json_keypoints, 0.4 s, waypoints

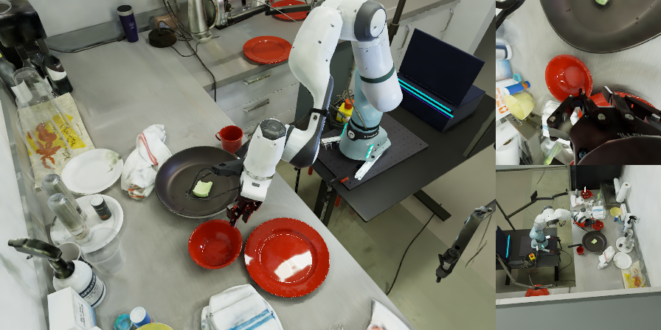R 653 144 87, 34 5 -94, -93 -10 -34, 42. Camera 914 625 985, -34 -56 -76, -85 52 0
{"arm": {"points": [612.2, 137.8, 199.5, 681.7, 146.8, 97.2, 623.9, 140.4, 76.1]}}

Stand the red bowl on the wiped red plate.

{"arm": {"points": [626.3, 138.9, 164.9, 695.8, 147.7, 62.6, 637.7, 141.1, 41.5]}}
